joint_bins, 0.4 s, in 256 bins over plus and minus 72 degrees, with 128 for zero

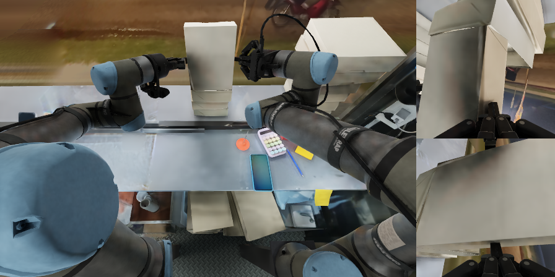R joints -71 -106 -110 10 111 -82, 672 -108 312, 67 64 -38, 48 1 88, 0. L joints -81 -103 -114 8 45 183, 665 84 312, 72 -59 -38, 51 81 -29, 0. Camera 89 -3 737, 49 1 -87, 0 -100 -1

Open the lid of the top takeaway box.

132 124 113 173 121 119 1 129 121 116 181 127 123 0
